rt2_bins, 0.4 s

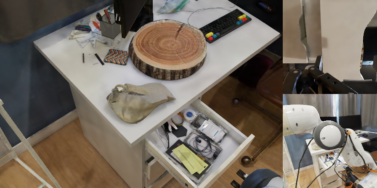R 536 -12 -111, 21 98 0, 1 0 100, 88. Camera -54 -10 950, 52 38 -77, 59 -81 0

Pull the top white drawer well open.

0 127 123 130 128 128 128 0
